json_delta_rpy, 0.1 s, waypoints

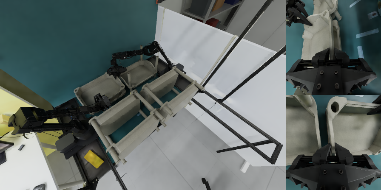R 236 33 134, -12 25 -96, -3 97 25, 7. L 108 201 95, 42 -70 -57, -80 1 -59, 16. Camera -451 275 867, 43 -36 -83, -63 -77 0

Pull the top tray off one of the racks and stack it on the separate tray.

{"right": {"position": {"x": -3.7, "y": 1.1, "z": -2.8}, "rotation": {"roll": 0.1, "pitch": 0.8, "yaw": -0.1}, "grip": 0.00}, "left": {"position": {"x": -1.8, "y": 2.2, "z": -3.0}, "rotation": {"roll": 1.1, "pitch": 0.1, "yaw": -0.8}, "grip": 0.00}}
